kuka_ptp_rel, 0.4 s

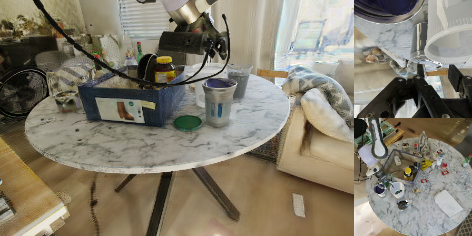R joints -11 28 -21 -107 96 158 -102, 650 -372 181, 71 -11 -69, 17 98 3, 41. Camera 92 -646 280, 69 56 -46, 61 -79 -5

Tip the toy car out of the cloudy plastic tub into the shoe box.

PTP_REL {A1 -0.21, A2 0.20, A3 0.20, A4 0.13, A5 1.75, A6 -0.01, A7 -1.18}
GRIP(40.5)
